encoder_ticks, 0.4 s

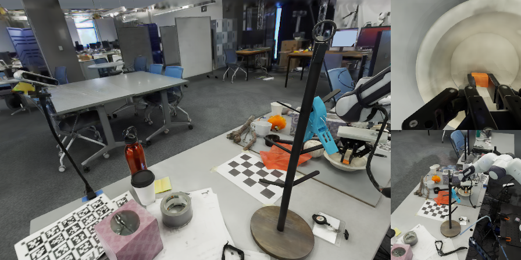R joints -21 61 -19 -81 25 138 26, 570 -427 22, 0 0 -100, 97 24 0, 21. Camera 445 470 541, 71 -56 -44, -64 -76 -7
1805,2743,1828,1130,2333,3618,2346,21

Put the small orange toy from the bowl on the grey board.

1810,2719,1823,1111,2329,3610,2346,0
